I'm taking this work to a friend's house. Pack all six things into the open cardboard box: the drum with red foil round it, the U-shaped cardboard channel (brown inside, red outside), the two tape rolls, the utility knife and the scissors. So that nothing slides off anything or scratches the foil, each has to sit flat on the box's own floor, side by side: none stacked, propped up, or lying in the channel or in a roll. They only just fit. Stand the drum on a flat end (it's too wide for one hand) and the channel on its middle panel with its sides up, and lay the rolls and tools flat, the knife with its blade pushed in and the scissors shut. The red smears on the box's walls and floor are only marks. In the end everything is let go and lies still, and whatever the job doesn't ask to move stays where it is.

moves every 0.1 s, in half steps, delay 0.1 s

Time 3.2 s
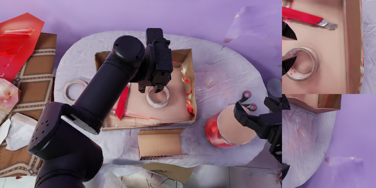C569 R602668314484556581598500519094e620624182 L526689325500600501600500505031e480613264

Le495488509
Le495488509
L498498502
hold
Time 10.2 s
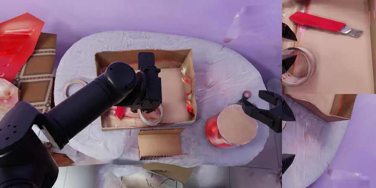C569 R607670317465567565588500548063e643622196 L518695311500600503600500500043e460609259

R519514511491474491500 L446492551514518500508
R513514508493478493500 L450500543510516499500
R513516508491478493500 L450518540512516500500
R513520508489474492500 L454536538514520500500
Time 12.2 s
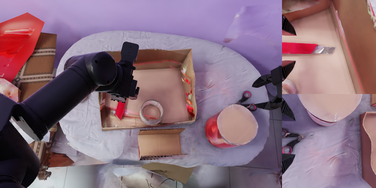C569 R619685321471596503494495600063e666602242 L504699324504598517598500479050e455603260

R505516505498468484500
R506520503498468486500
R505522505496470485500
R503532505497484492500
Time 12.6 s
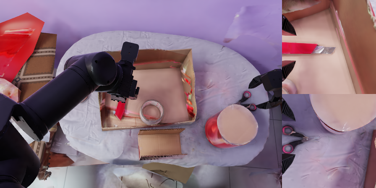C569 R621689322482598495470500596063e662603247 L504699324504598517598500479050e455603260

R501536504
R504536499
R502528500
R500522500
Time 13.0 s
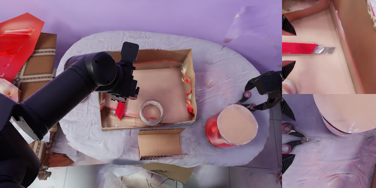C569 R621696322483598495469500595063e659604250 L504699324504598517598500479050e455603260

R500516502
R500514502
R500514502
R500514502
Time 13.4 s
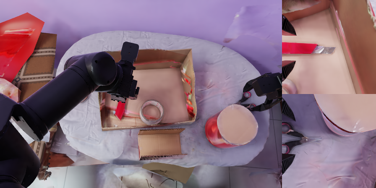C569 R621699322483598495469500595063e658606250 L504699324504598517598500479050e455603260

R500512502
R500510502
R498504502
hold
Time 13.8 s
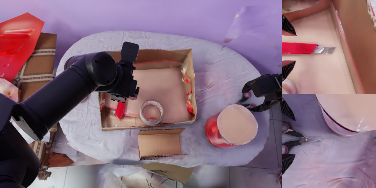C569 R622701323483598494469500595063e657606251 L504699324504598517598500479050e455603260

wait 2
L500512498
L501522496
L501520494
L503518494
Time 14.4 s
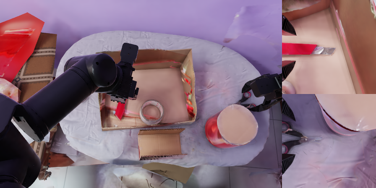C569 R621701323483598495469500595063e657606251 L504702324504598517598500479050e456604260

L502518498
L501520496
L501518494
L503518496
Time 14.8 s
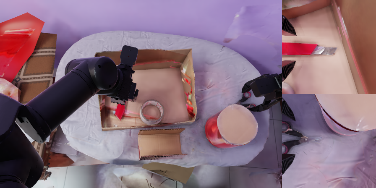C569 R621701323483598495469500595063e657606251 L504705324504598518598500479050e457605260

L503518496
L503516496
L503510496498500500460
L503506496498500500460
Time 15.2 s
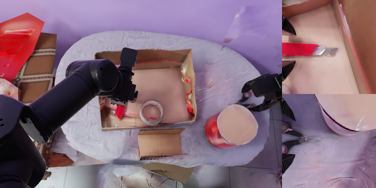C569 R621701323483598495469500595063e657606251 L504707324504598517598500479041e457605260

L502504498500500500460
L502502500500500500473
L502502498500500500473
L502502498500500500473
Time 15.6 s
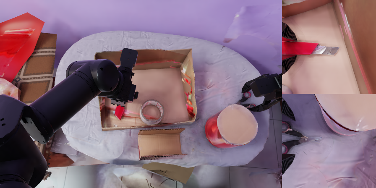C569 R621701323483598495469500595063e657606251 L504707324504598517598500479028e458605261

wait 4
L500498498496510501490
L498494498492518503490
L492488497487526506490
L490484501487532508490
L489480505487534508490
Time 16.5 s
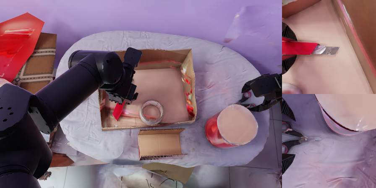C569 R621701323483598495469500595063e657606251 L504706322503600507592500461028e462601267

L489480507487534508490
L487478506486532510490
L487478504488532512490
L487478506490534513490
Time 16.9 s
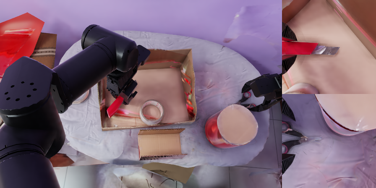C569 R621701323483598495469500595063e657606251 L502703321497600497580500440028e469595274

L485480504490534513490
L486478502488534514490
L486478502488536514490
L485478504492536515490
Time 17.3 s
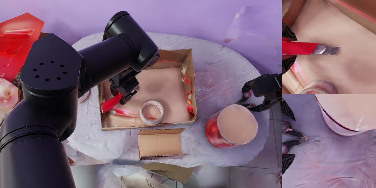C569 R621701323483598495469500595063e657606251 L500699321487599489562499421028e476588280

L483480504494534515490
L490482503494534515490
L490482503494536517490
L490482501494536517490
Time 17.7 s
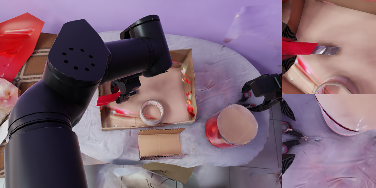C569 R621701323483598495469500595063e657606251 L498696321473596489540500408028e482583283

L490482503496534518490
L488482502496534518490
L490482503496536518490
L492488503497520510490
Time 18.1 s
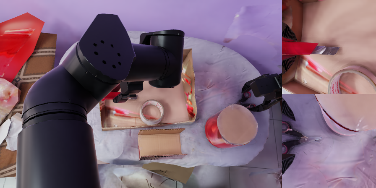C569 R621701323483598495469500595063e657606251 L496693321460591494516500401028e487579285

L496494501499506504490
L495496503
L500496502
hold
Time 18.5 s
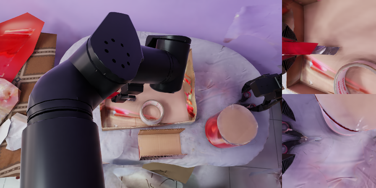C569 R621701323483598495469500595063e657606251 L496693321458591494513500401028e489577286

L499498504e492504499
Le492506499
L501502494
hold
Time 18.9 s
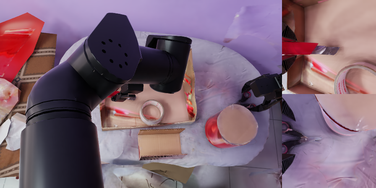C569 R621701323483598495469500595063e657606251 L496692321458591495513500401028e488578286

hold
hold
hold
hold
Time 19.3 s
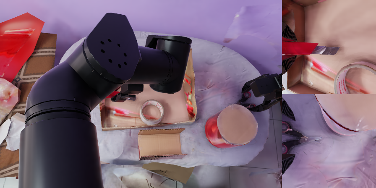C569 R621701323483598495469500595063e657606251 L495692321458591495513500401028e488578286

hold
L506504501
L514510502
L524514503
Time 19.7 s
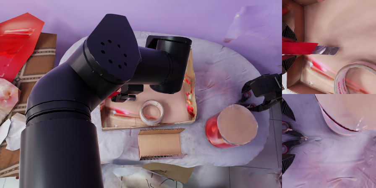C569 R621701323483598495469500595063e657606251 L496693321458590494513500401028e489579285

L528518502
L528518502
L530520502500498498490e519530491
L524516503e511528491
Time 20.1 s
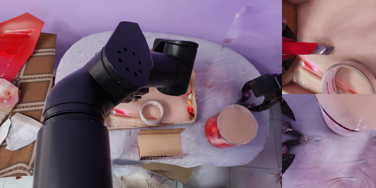C569 R621701323483598495469500595063e657606251 L501696322458590495513501401028e494583284

L516514498
L514510498
L516510498
L512506498
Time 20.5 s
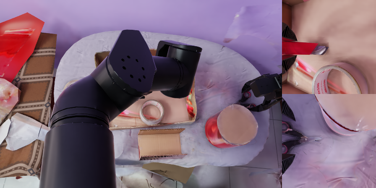C569 R621701323483598495469500595063e657606251 L504698322458591494515501401028e496586283

L506504499
L506494501501502496490
L508486501501502492490
L511490506503500478490e433492501
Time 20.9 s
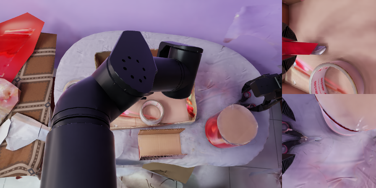C569 R621701323483598495469500595063e657606251 L505698322461592494513500401028e492586283

L513500510505500466490e404500493
L516514504505498460490
L522516503505500462490
L514510500501500476490
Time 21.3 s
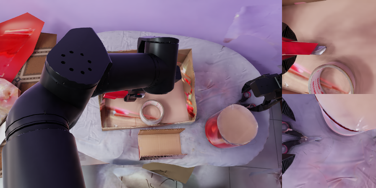C569 R621701323483598495469500595063e657606251 L508699324485599499514501401028e477585281

L512508502501500478490
L516510504504500472490
L504508503503498476490
L508508499501500478490
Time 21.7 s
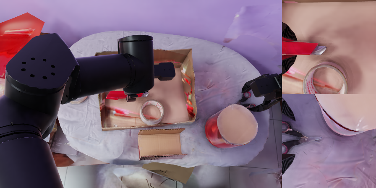C569 R621701323483598495469500595063e657606251 L509701325502600501514500401028e467587277

L514508504503500476490
L507510505503500476490
L504508503502500486490
hold
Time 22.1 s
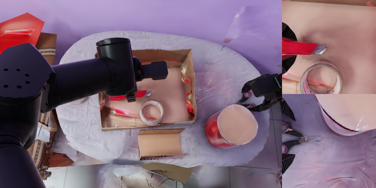C569 R621701323483598495469500595063e657606251 L511703325516599502514500401028e461588274

L504498503
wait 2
R498512500 L494506499500498498490
R496524499500504500500 L488512496
R498520498 L485512494
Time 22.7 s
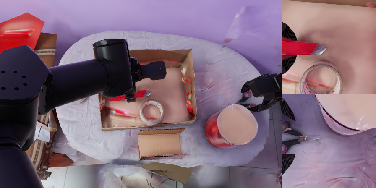C569 R620703323483598495470499595063e656607251 L511703325518598502515500401028e460589273

R501518496 L492510497
R500518498 L496512497
R498518498498502500500 L496512497
R500514500 L499512496
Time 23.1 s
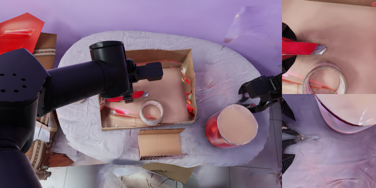C569 R620706323483598495471500596063e654608252 L510705325518598503515500401028e460589273

R500514500 L498510498
R500514500500502500500 L499510496
R500514500 L501510496
R502508500500502498460 L499508496
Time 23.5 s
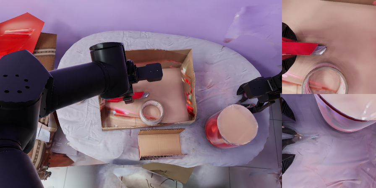C569 R620708323483598495472500596063e653609252 L510706325518598503515500401028e460590273

R502502498500502498460 L498506498
R500500498500500500460 L498504498
R503504496500500500464 L498504498
R505504497500500500474 L499504496
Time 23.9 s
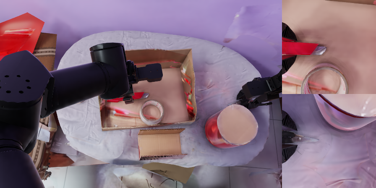C569 R619708323483598495472500596026e652609252 L510706325518598503515500401028e460590273

R505504497500500500474 L499504496
R505504497500500500474 L499504496
R505504497 L498502498
R505504497
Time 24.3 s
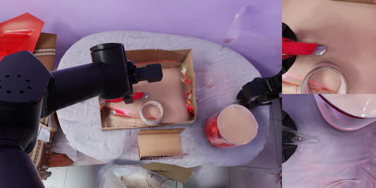C569 R619708323483598496472500596026e653609252 L510707325518598503515500401028e460591273

R505504497
R505504497
R505504497
R505504497
R505504497
R505504497
R505478497 L500500500500498500514
R505450497 L500500500500498500509
R502430502 L502500500500500500507
R500428502
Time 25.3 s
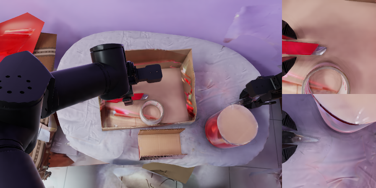C569 R620700323483598495472500596026e657607250 L510707324517598502515500401036e460591273

R500430500
R486432498500504500490 L500484502
R474434498500506500490 L500470502
R468440498500504502490 L499464504
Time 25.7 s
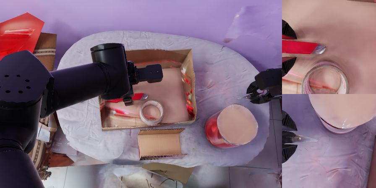C569 R617686323483598495475501597026e660604249 L510705324517599502515499401036e459589272

R456456498502512500490 L492464503502490498495
R440468496502520500490 L483462504502480498495
R427476490500518502490 L479462505502478498500
R428482492500518502490 L483462506503478496500
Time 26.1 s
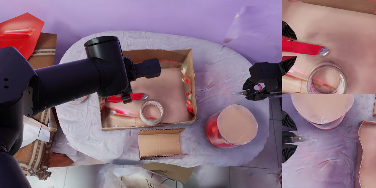C569 R607679322483599498487500599026e658606249 L507698324517598505526500403032e454586271

R426486492500518502490 L479464503501476496500
R426486494500516502490 L477464503500476498500
R426488494500516500490 L479466503502478498500
R424492494500518500490 L479468503503476496500
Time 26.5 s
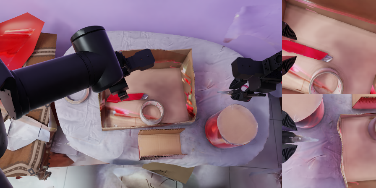C569 R593676321483599500502500600026e650611253 L502691325518598509542501409031e449584268

R424494492500518502490 L478470501501476496500
R426498492500518502490 L476474501500476498500
R426502494500516500490e449508533 L478476501502476498500e479512475
R428504494500516500490e447504533 L478478501502478498500e481514475
